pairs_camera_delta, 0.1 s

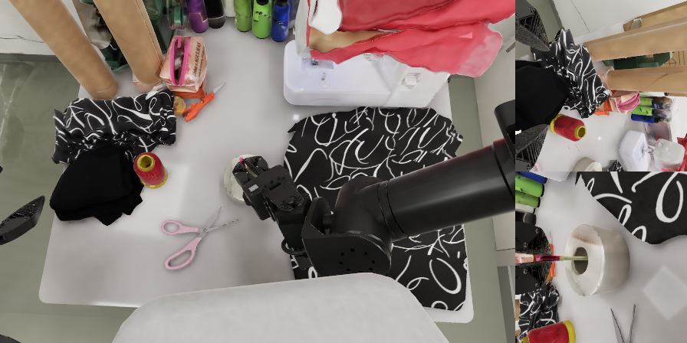R -27 -15 763, -36 -36 86, -85 50 -15, 6. L -400 16 656, 44 -52 73, 85 51 -15, 92. Camera 822, 0 -28 -96

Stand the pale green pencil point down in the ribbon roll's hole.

R: position x=-1 y=+2 z=+6 rotation rx=-0.2 ry=-0.3 rz=+0.5 grip=-6
